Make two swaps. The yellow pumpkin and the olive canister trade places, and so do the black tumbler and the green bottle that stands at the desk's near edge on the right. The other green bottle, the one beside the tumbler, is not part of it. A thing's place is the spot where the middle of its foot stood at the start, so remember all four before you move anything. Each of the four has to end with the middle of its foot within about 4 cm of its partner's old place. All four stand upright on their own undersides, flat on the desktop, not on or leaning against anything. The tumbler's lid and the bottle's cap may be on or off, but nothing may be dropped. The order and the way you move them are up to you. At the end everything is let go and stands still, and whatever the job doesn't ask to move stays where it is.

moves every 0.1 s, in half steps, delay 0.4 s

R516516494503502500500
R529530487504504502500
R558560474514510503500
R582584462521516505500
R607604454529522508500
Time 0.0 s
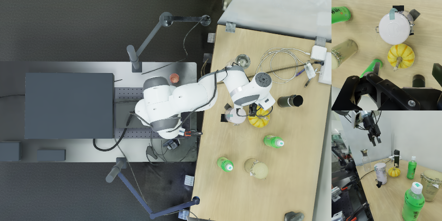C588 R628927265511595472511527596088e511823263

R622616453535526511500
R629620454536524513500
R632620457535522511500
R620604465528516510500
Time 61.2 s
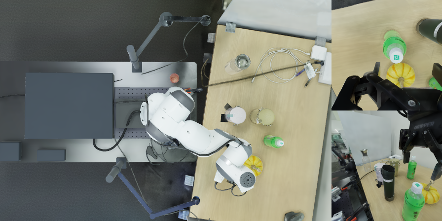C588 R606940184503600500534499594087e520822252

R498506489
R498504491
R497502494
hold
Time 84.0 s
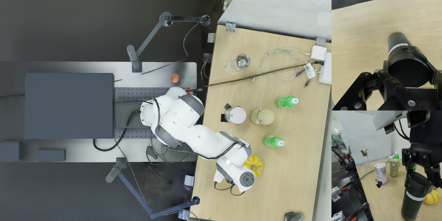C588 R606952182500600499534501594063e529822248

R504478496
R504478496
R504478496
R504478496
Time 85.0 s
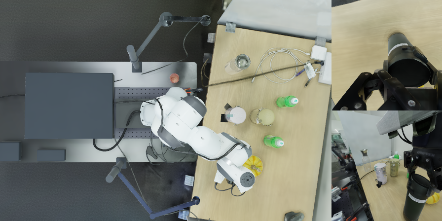C588 R607952181501600498534501594063e531822247

R495502507
R497504506
R497504503
R497504503
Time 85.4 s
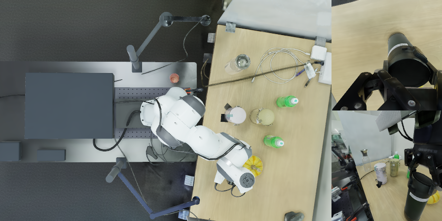C588 R607950181501600499534501594063e529822248

hold
hold
hold
hold
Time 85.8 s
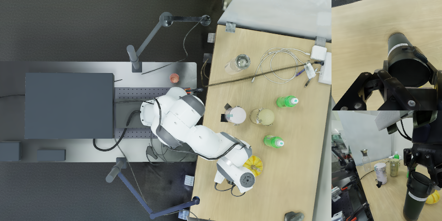C588 R607950181501600499534501594063e529822248

hold
R504502496
R507508493497500497490
R507512493
R507516493
R507520493
R507520493
R507520493
R506520492
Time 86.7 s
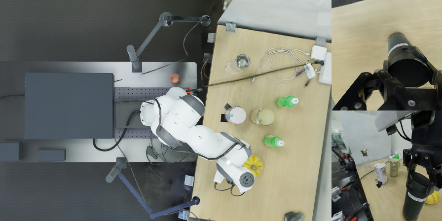C588 R607951182501600499534501594063e529822248

R505518493500498500490
R505516493
R506512492499500501525
R506512492499500501525
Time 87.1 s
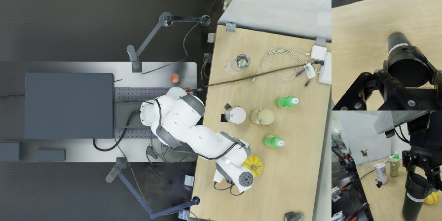C588 R606952182501600499534500594063e530822248

R506510492499500501525
R506510492499500501518
R506510492499500501508
R506510492
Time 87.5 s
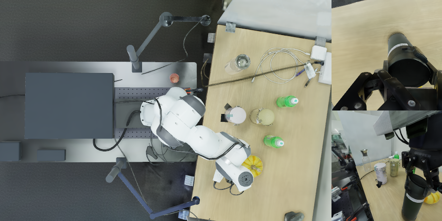C588 R606953182501600499534500594070e530822248

R506510492
R506510492
R505508493
R502504496
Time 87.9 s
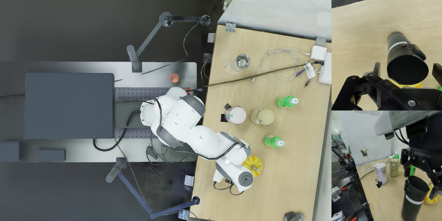C588 R606953182501600499534500594088e530822247

hold
hold
hold
hold
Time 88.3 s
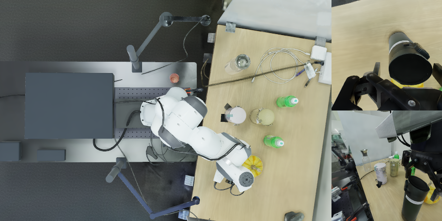C588 R607954181501600499534501594088e532823247

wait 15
R497480503
R499458501
R502426496
R505400487
R523392454
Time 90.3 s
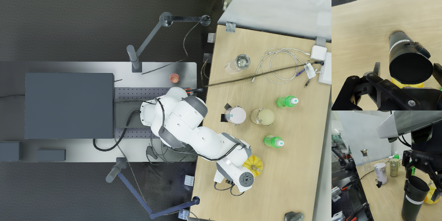C588 R607954181501600499534501594088e531822247

R540392425
R551414399
R559438384
R557466391503498506500
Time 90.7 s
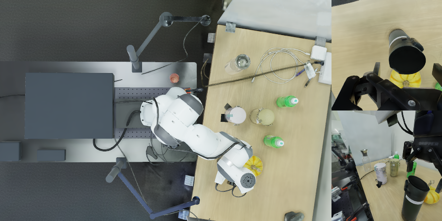C588 R608943180502600499534501594088e527822249

R556488402505498506500
R545504434507498505500
R534510460507498505500
R524510478506498503500
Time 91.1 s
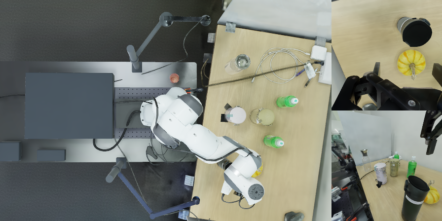C588 R614928167503600496535503594088e529822247

R516508488507498502500
R513504493507498502500
R512504495507498502500
R510504493
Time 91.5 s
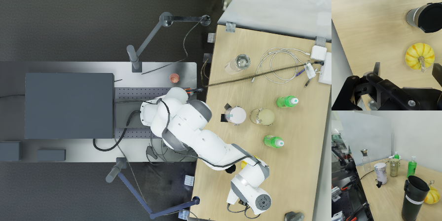C588 R618928160501600496535503594088e536824243

R507506493
R503506494
R500502497
R500500500
